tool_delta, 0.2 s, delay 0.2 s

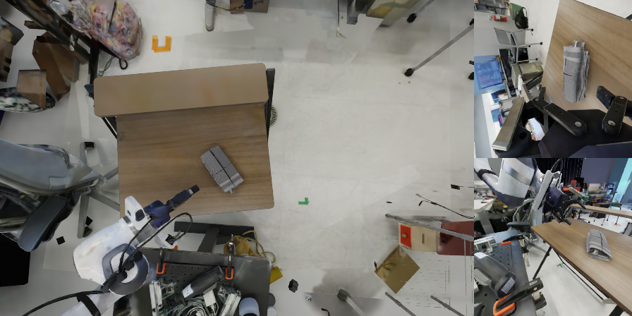R -147 690 -53, 69 55 47, -47 83 -29, 90. Camera 826, 0 100 8, 100 0 0

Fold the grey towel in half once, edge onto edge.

R498501502501500500499
